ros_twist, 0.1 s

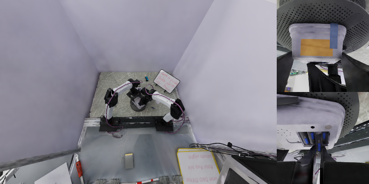R 174 -38 119, 1 26 -96, -74 -65 -18, 9. L 242 9 120, -16 -13 -98, 67 -74 -1, 84. Camera -160 12 972, 50 -3 -87, 1 -100 3

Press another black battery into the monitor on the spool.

right_twist: {linear: {x: 0.016, y: -0.019, z: -0.002}, angular: {x: 0.00, y: 0.00, z: 0.00}}
right_gripper: {position: 0.000}
left_twist: {linear: {x: -0.026, y: 0.016, z: 0.009}, angular: {x: 0.02, y: 0.08, z: -0.03}}
left_gripper: {position: 0.043}
